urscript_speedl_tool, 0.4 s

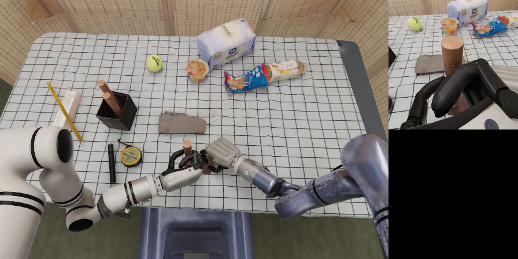R 44 732 150, -51 80 -33, -56 -1 83, 10, tips -5 95 111, -20 107 139, -22 77 84, -37 81 73, -51 82 59. L -21 604 163, 11 55 83, 99 0 -13, 22, tips -4 93 120, 16 115 145, 16 79 82, 31 83 70, 47 86 60. Camera 739, -1 93 36, 100 1 0

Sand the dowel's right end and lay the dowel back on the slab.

speedl(in_tool([0.000, 0.000, 0.000, 0.00, 0.00, 0.00]), a=5) # right
rq_move(226) # right
set_thumb([0.000, 0.000, 0.000]) # right
set_index([0.000, 0.000, 0.000]) # right
set_middle([0.000, 0.000, 0.000]) # right
set_ring([0.000, 0.000, 0.000]) # right
set_little([0.000, 0.000, 0.000]) # right
speedl(in_tool([0.020, 0.003, -0.016, 0.00, 0.00, 0.00]), a=5) # left
rq_move(255) # left
set_thumb([0.000, 0.000, 0.000]) # left
set_index([0.000, 0.000, 0.000]) # left
set_middle([0.000, 0.000, 0.000]) # left
set_ring([0.000, 0.000, 0.000]) # left
set_little([0.000, 0.000, 0.000]) # left
